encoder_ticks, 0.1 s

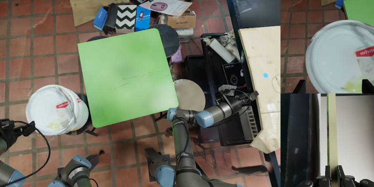R joints -104 -95 -124 36 32 -88, 392 -770 445, 34 -94 -1, 1 -1 100, 13. L joints -46 -53 -111 -86 72 41, 368 357 425, 47 0 -88, -1 -100 0, 87. Camera 296 -139 1227, 20 -7 -98, -11 -99 5
867,965,636,2460,2414,1050,13,1525,1448,789,1068,2870,2513,87

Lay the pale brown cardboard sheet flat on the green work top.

870,969,636,2457,2412,1051,0,1525,1448,789,1068,2870,2513,88
